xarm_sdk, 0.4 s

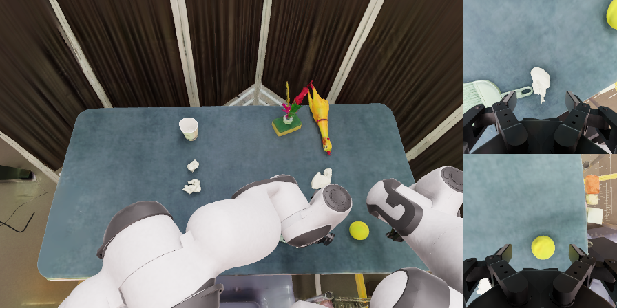R 311 -513 150, 0 -1 -100, -98 17 0, 85. L 288 -262 102, 0 0 -100, -59 -81 0, 72. Camera 58 -17 1074, 47 -1 -88, -1 -100 0
right.set_servo_cartesian([310.8, -513.5, 150.2, -179.9, -0.3, -100.0])
right.set_gripper_position(849)
left.set_servo_cartesian([287.8, -261.9, 102.0, 179.8, 0.2, -35.8])
left.set_gripper_position(724)

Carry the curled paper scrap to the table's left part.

right.set_servo_cartesian([310.9, -513.5, 150.3, -179.9, -0.3, -100.0])
right.set_gripper_position(850)
left.set_servo_cartesian([287.1, -265.8, 102.0, 179.9, 0.2, -35.4])
